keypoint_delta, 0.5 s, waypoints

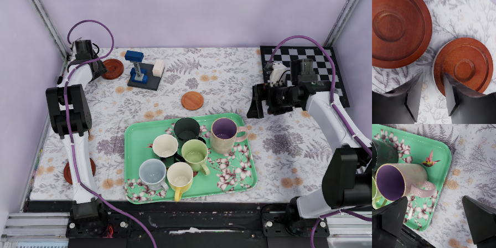R 220 787 510, -51 75 43, 85 35 40, 89. L -397 923 804, -23 70 68, 85 -20 49, 32. Camera 948, -2 86 51, 100 3 0

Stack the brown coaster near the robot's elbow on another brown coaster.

R500500500 L500461499505488510497492508
